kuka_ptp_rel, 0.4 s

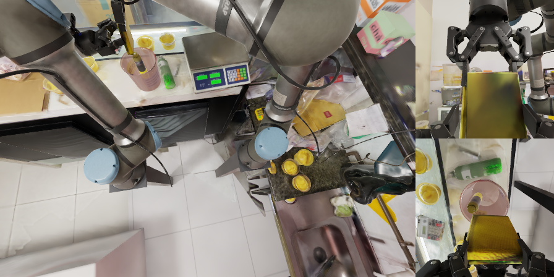R joints -36 -108 -70 -79 98 -217, 472 185 347, 1 23 -97, -100 -4 -2, 69. L joints -56 -115 -98 188 34 -160, 473 195 311, 3 -97 25, -100 -3 1, 88. Camera -116 4 751, 29 -12 -95, -15 -99 8

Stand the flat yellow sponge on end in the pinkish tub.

R: GRIP(29.1)
L: PTP_REL {A1 7.11, A2 -1.89, A3 1.43, A4 4.05, A5 6.41, A6 -4.47}
